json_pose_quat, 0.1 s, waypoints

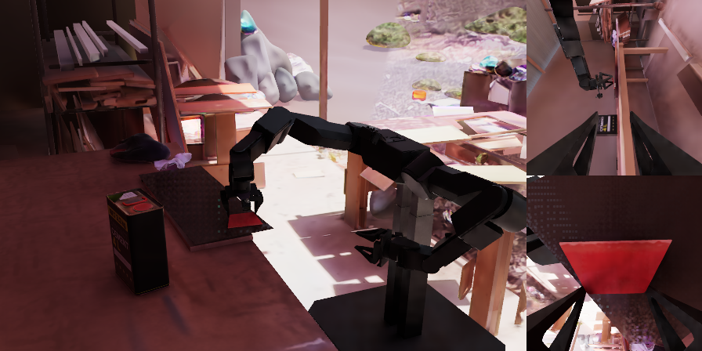R 660 -33 44, -6 -19 -98, 98 -17 -3, 87. L 378 247 19, 56 -83 1, 0 -1 -100, 45. Base. Camera 1225 1614 808, -34 -88 -34, -93 36 0
{"right": {"position": [0.660, -0.033, 0.044], "rotation": [0.054, 0.761, 0.641, -0.085], "gripper": 0.087}, "left": {"position": [0.378, 0.247, 0.019], "rotation": [0.206, -0.206, 0.673, -0.679], "gripper": 0.045}, "base": [0.000, 0.000, 0.000]}

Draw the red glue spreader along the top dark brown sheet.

{"right": {"position": [0.661, -0.034, 0.047], "rotation": [0.066, 0.711, 0.694, -0.093], "gripper": 0.082}, "left": {"position": [0.378, 0.247, 0.020], "rotation": [0.207, -0.207, 0.670, -0.682], "gripper": 0.046}, "base": [0.001, 0.000, 0.000]}
